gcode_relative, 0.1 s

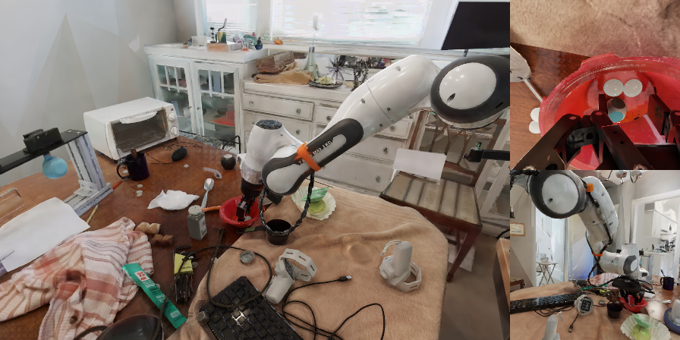R 790 -46 29, 23 4 -97, -17 98 0, 46. Camera 386 533 625, 45 -73 -51, -85 -52 -1

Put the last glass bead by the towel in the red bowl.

G91 G1 X0.0 Y0.0 Z0.0 A0.0 B0.0 C0.0 S45.3
